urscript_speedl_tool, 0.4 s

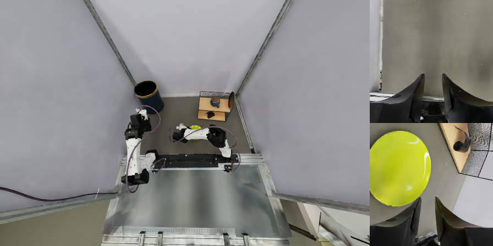R 53 864 392, 34 58 74, 53 -77 36, 26. L -322 716 380, -7 71 70, 100 1 9, 32. Camera 962, -4 87 49, 100 4 0

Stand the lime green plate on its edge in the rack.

speedl(in_tool([0.006, -0.105, -0.020, 0.04, -0.02, -0.32]), a=5) # right
rq_move(179) # right
speedl(in_tool([0.000, 0.000, 0.000, 0.00, 0.00, 0.00]), a=5) # left
rq_move(164) # left
